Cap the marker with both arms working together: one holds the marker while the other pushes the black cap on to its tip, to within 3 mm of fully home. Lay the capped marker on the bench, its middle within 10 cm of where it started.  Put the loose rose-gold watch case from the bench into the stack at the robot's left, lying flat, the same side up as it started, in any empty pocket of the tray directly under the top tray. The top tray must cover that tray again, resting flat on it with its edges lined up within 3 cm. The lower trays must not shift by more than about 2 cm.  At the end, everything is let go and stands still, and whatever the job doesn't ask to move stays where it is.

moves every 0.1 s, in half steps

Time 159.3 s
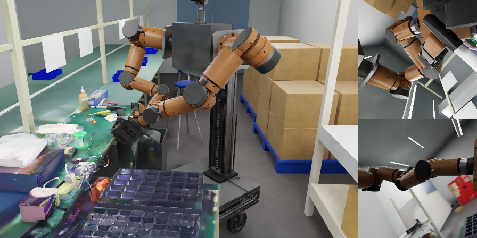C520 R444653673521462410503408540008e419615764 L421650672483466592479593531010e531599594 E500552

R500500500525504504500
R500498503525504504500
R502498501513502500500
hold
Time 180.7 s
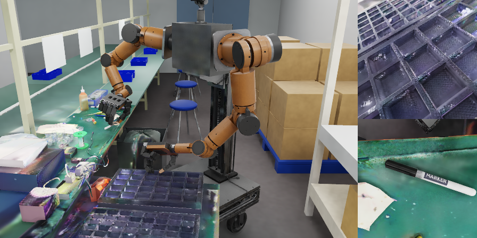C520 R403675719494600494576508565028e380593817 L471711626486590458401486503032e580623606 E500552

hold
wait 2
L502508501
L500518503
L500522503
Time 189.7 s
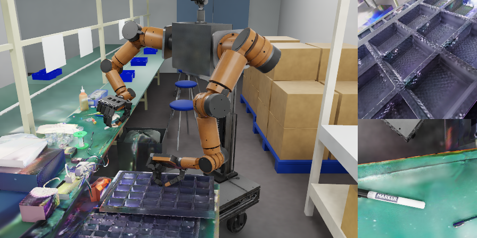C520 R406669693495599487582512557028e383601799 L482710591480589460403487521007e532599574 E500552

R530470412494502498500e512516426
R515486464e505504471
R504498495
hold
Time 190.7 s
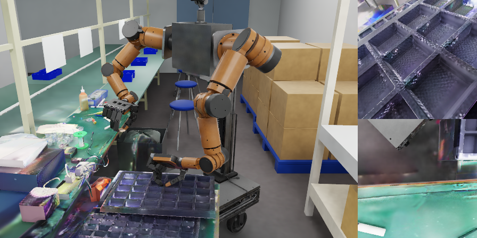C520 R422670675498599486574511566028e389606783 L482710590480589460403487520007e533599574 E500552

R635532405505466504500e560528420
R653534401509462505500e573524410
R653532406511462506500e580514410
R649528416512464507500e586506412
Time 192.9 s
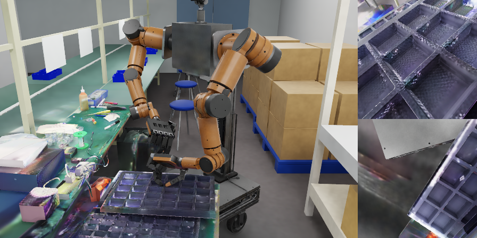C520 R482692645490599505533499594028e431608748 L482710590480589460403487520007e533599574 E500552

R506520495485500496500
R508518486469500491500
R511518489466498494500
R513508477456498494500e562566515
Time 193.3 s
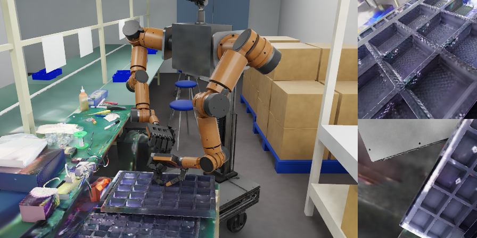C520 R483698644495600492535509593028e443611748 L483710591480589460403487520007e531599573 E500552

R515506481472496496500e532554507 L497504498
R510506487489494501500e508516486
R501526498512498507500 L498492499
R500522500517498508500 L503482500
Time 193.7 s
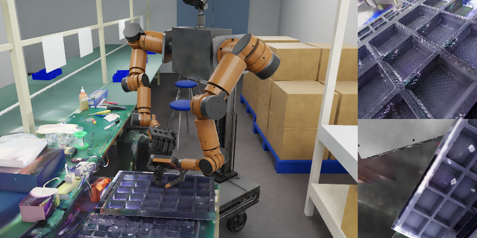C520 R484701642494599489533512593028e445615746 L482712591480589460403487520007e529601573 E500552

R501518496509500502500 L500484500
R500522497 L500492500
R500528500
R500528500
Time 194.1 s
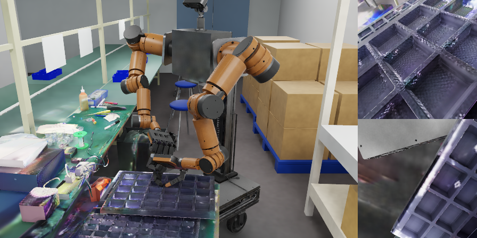C520 R484706642493599492533510594028e444617744 L482711591480589460403487520007e526600572 E500552

R500528500 L498494499
R500526500 L500492500
R500526500 L501492498
R500526500 L501490498
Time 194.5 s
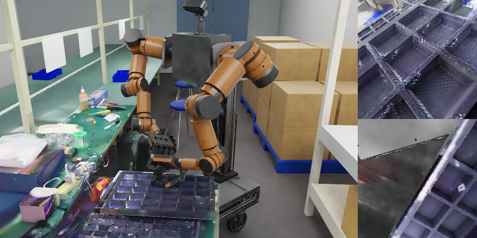C520 R484711642493599492533510594028e444623744 L482711590480589460403487520007e523601572 E500552

R502528501 L500490500
R502528501 L500490500
R500528500 L500490500
R500526500 L500490500
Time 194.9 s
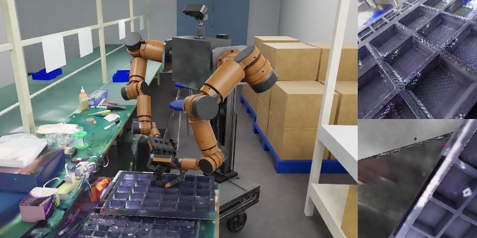C520 R484716642493599492533510594028e444628744 L482712590480589460403487520007e521601572 E500552

R500526500 L501490498
R500528500 L501488498
R500524500 L500490500
R500518500 L500490500
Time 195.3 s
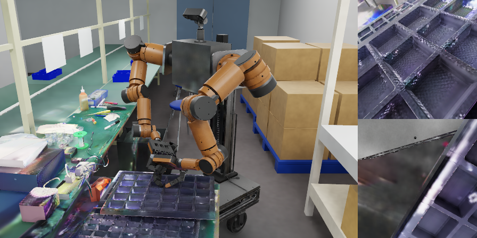C520 R484721642493599492533510594028e444633744 L482712590480589460403487520007e519602571 E500552

R500510500 L502488501
L500488500
R500500500500500500520 L500490500
R500500500500500500520 L500494500
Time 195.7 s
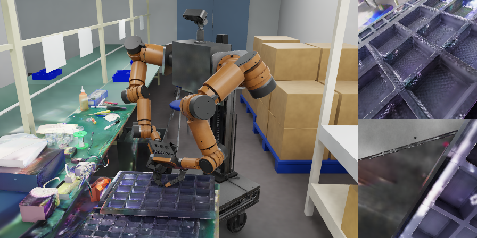C520 R485722642493599492533510594045e444633744 L482711590480589460403487520007e518601571 E500552

R500502500500500500505 L500496500
hold
hold
hold
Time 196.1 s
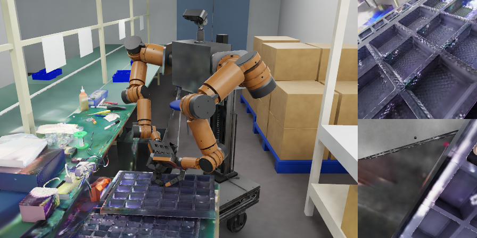C520 R485722642493599492533510594047e444634744 L482710590480589460403487520007e518600571 E500552

hold
R500500500500500500508
R500500500500500500508
hold
hold
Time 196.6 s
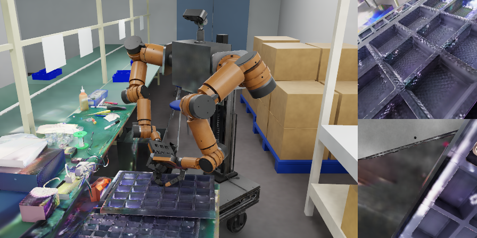C520 R485722642493599492533510594055e443633743 L482710590480589460403487520007e518600571 E500552

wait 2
R500496500
R500492500
R498484499
R498476499
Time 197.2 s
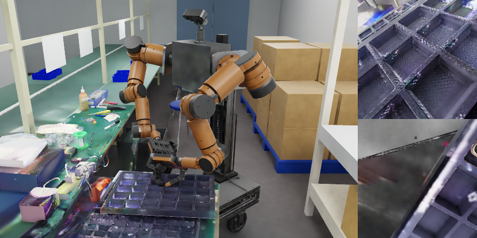C520 R484719642493599492533510594055e439630740 L482710590480589460403487520007e518600571 E500552

R500474497
R501476498
R500474500
R498474499e468494498
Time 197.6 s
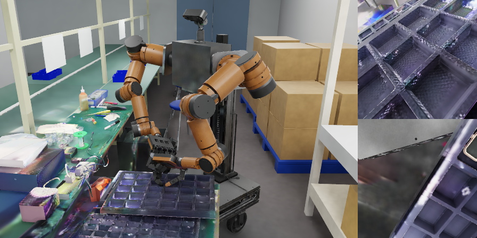C520 R485713642493599492533510594055e432626736 L482710590480589460403487520007e518600571 E500552

R500476497e471500505
R500476500
R500476500
R498476499
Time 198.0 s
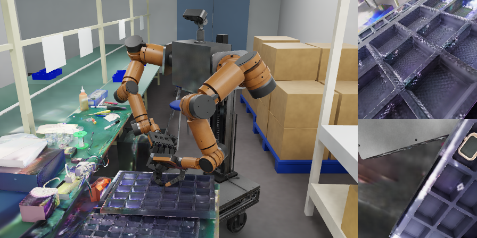C520 R485708642493599492533510594055e427625736 L482710590480589460403487520007e518600571 E500552

R500486500
Re495506506
hold
hold
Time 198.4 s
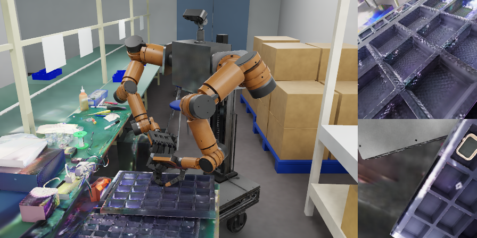C520 R485707642493599492533510594055e425625736 L482710590480589460403487520007e518600571 E500552

hold
hold
R501498508 L497502510
R502494520 L494504521500502500500
R503494522 L492504524
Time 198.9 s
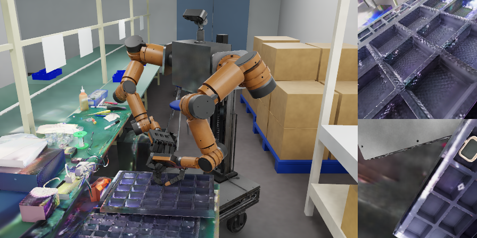C520 R485706645493599491533510594055e423625737 L481711593480589460403487521007e517600573 E500552

R503496522 L492504524
R503496522e481516521 L493504525
R503496522e482518524 L493504525
R500494523 L492504524
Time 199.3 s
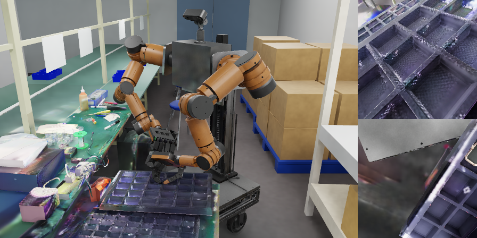C520 R485705650493599492533510594055e419627740 L480711598480589460403487521007e517601576 E500552

R503494522 L492504524
R503496522 L493504525
R503496522 L493504525
R503494522 L492506524
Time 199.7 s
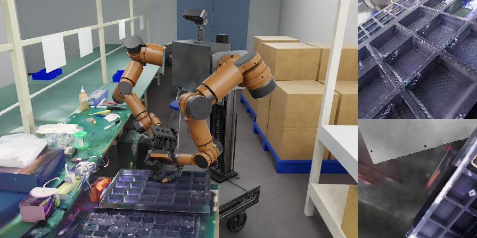C520 R486703655493599492533510594055e416628742 L478712603480589460403487521007e516601579 E500552

R501494521 L492506524
R501496521e488514519 L493504525
R503494522e488514521 L493504525
R503494522 L493506525
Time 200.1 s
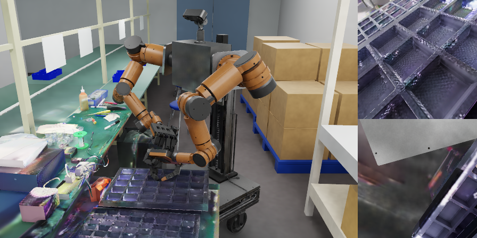C520 R487702659493599492533510594055e414630746 L476713608480589460403487521007e515601581 E500552

R503496522 L493506525
R503496522 L493506525
R503494522 L492506524
R503494522 L492504524
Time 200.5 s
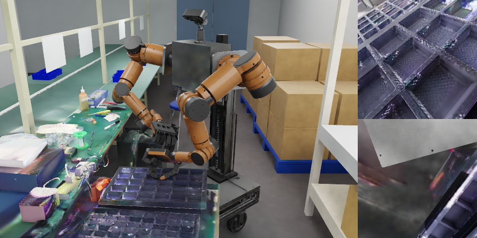C520 R487700664493599492533510594055e412631748 L474714614480589460403487521007e515602584 E500552

R503494522 L493504525
R503494522 L493506525
R501496521 L493508525
R501496521 L493508522
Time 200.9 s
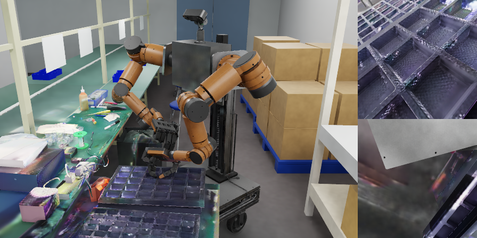C520 R488699669493599492533510594055e410632750 L473715619480589460403487521007e515603587 E500552

R503494522 L493506522
R503494522 L493506525
R503494522 L493508525e502508497
R503494522 L494512521e503512492
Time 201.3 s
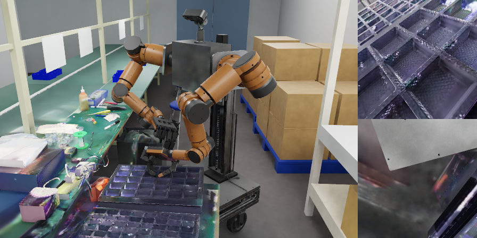C520 R488697674493599492533510594055e409633752 L471717624479589460403487521007e515604588 E500552

R503494522 L494514518
R500498513 L499520512
L500524503
L502522501
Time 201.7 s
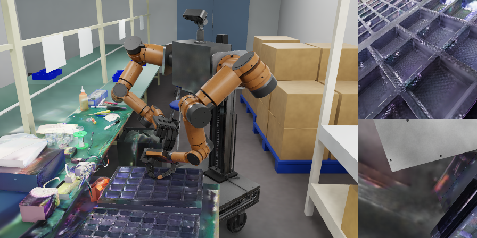C520 R488697677493599492533510594055e408633754 L470721625479589460403487521007e517608589 E500552

L502520501
L502516501
L502510501e505512486
L499506502499500502509e503506487
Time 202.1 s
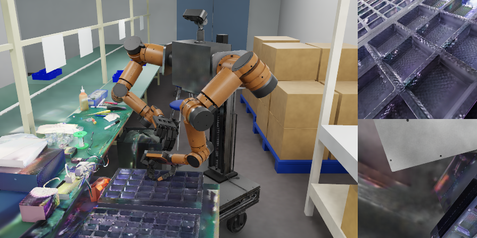C520 R488697677493599492533510594055e408634754 L470723626479589460403487521010e518611588 E500552

L498502499500500500509
L502502501
hold
hold
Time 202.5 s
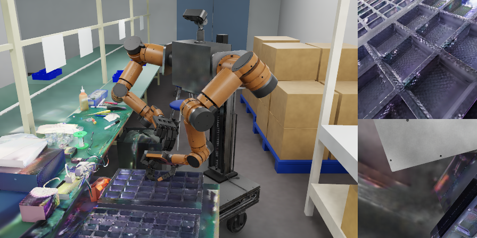C520 R488697677493599492533510594055e408634754 L470723626479589460403487521016e518611587 E500552

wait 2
L500498500500500500506
L500496500500500500506
L500492500
L498488499
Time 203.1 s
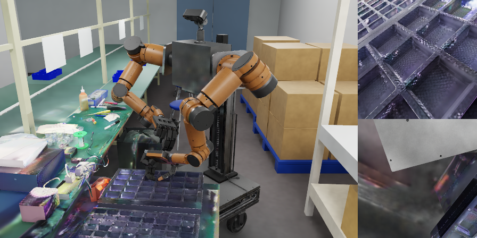C520 R488697677493599492533510594055e408634754 L471722626479589460403487522021e518610587 E500552

L498484499500500500506
L500482500500500500506
L498488499
L498488499
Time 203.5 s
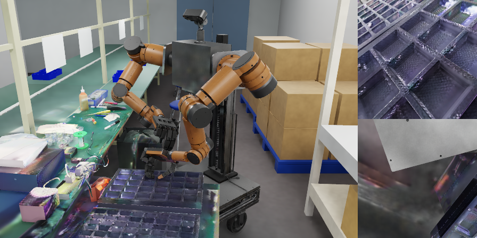C520 R488697677493599492533510594055e408634754 L470719626479589460403487522027e516606587 E500552

L500486500
L498488499e497490485
L498490499e498492483
L498490499
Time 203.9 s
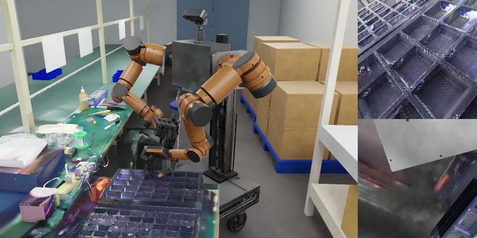C520 R488697677493599492533510594055e408634754 L470716626479589460403487522027e515604585 E500552

L500490500
L500492500
L500494500
L498494499
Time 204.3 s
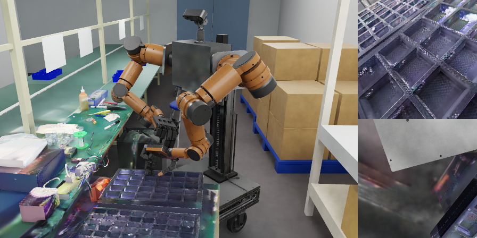C520 R488697677493599492533510594055e408634754 L471714626479589460403487522027e515602585 E500552

L498494499
L500496500
L500496500
L498496499
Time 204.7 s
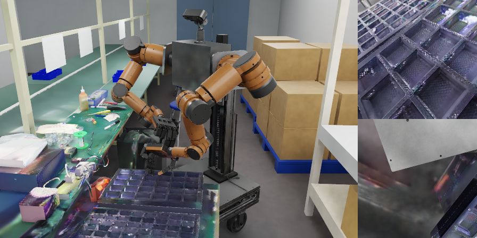C520 R488697677493599492533510594055e408634754 L470713626479589460403487522027e514601584 E500552

L498496499e500498487
L500496500e501498486
L501496498
L500496500
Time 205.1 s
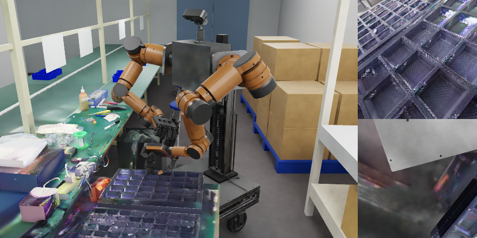C520 R488697677493599492533510594055e408634754 L471712626479589460403487522027e514601583 E500552

L498496499
L500496500
L500496500
L500496500
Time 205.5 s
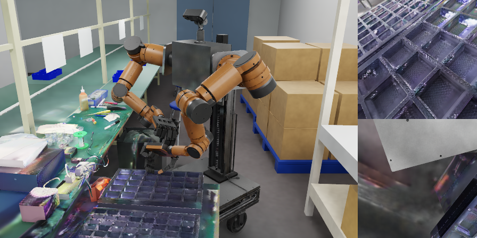C520 R488697677493599492533510594055e408634754 L471711626479589460403487522027e514600582 E500552

L498496499
hold
hold
hold
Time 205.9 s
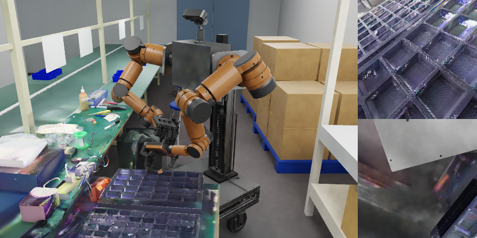C520 R488697677493599492533510594055e408634754 L470711626479589460403487521027e514599582 E500552

hold
hold
hold
hold
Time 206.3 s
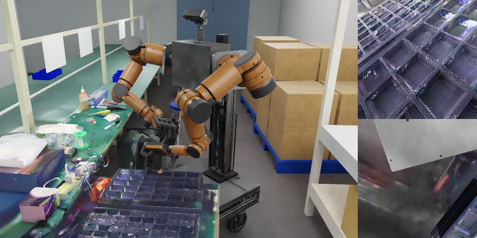C520 R488697677493599492533510594055e408634754 L470711626479589460403487521027e514599582 E500552

hold
hold
hold
hold
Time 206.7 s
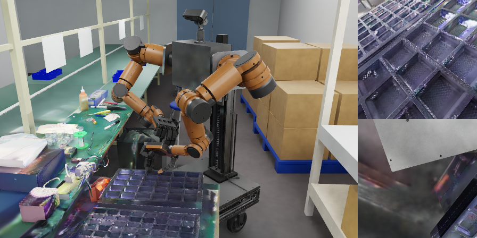C520 R488697677493599492533510594055e408634754 L470711626479589460403487521027e514599582 E500552

hold
hold
hold
hold
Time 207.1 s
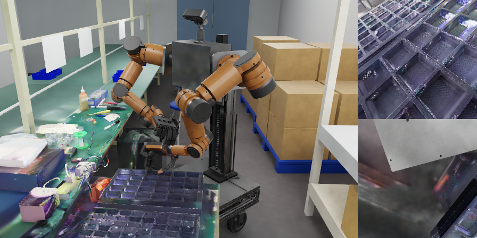C520 R488697677493599492533510594055e408634754 L470711626479589460403487521027e514599582 E500552

done
